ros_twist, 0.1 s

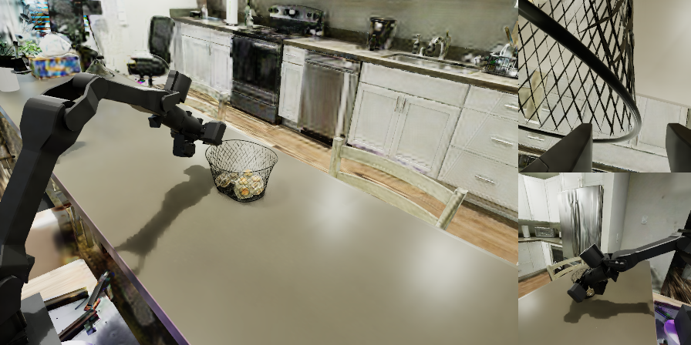R 573 213 118, 78 -4 -62, -12 97 -22, 28. Camera 59 -506 517, 60 63 -49, 74 -67 5

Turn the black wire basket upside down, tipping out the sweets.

twist: {linear: {x: 0.013, y: -0.009, z: -0.038}, angular: {x: -0.02, y: 0.04, z: 0.04}}
gripper: {position: 0.019}
